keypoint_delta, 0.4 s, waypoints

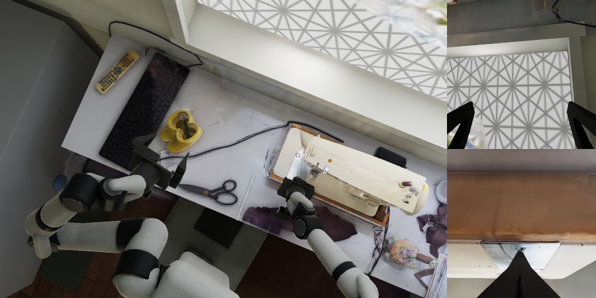R 252 1259 11, 21 86 47, -91 0 41, 0. L -123 900 86, 42 62 66, -85 0 53, 89. Camera 1349, 1 100 9, 100 -1 0

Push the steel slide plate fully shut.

R504499504500500500500500499 L500500500504500498496500502
